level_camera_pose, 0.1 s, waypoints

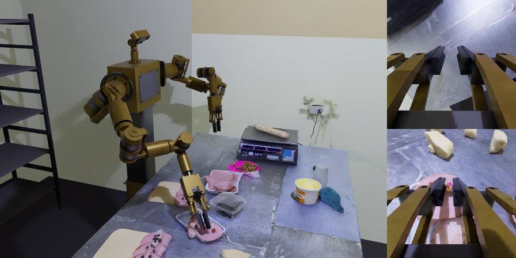R 49 862 1189, 31 64 -70, -91 -3 -42, 13. L 153 767 2089, 10 99 -11, -74 0 -67, 22. Camera 914, 0 34 94, 100 0 0
R512716547531564430409497458013 L538692772510599489426500433022

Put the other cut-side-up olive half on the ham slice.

R513718546530564430409496458011 L538692772510599489426500433023
